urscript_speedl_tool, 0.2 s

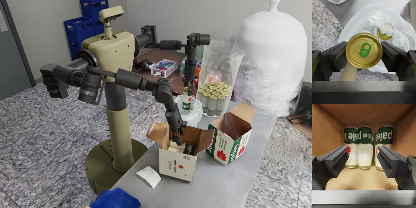R 125 766 811, 28 96 6, -28 14 -95, 54. L 205 727 1204, 0 100 1, 26 1 -97, 54. Camera 982, 0 56 83, 100 0 0

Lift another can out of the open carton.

speedl(in_tool([-0.014, 0.011, 0.058, 0.13, -0.04, 0.02]), a=5) # right
rq_move(71) # right
speedl(in_tool([0.009, -0.002, 0.057, 0.00, 0.00, 0.00]), a=5) # left
rq_move(119) # left
